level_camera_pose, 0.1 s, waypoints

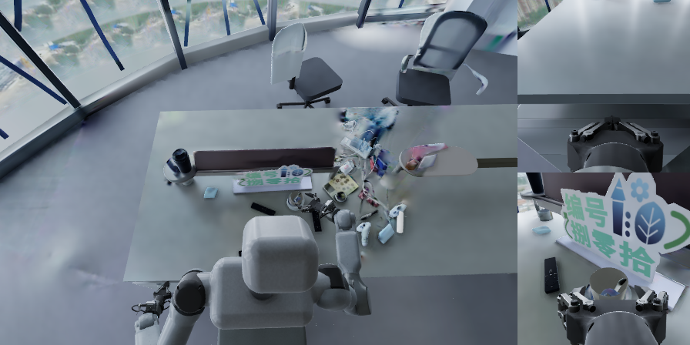R 235 1349 592, -60 55 59, 70 -1 72, 89. L -506 1523 178, -1 66 75, 100 0 1, 0. Camera 1701, 0 87 49, 100 0 0
R559837398440555559570499572089 L373881294499566575600500501000

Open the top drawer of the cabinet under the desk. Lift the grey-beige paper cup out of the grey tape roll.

R557840400440554559570500571089 L374883297499564577600500502000
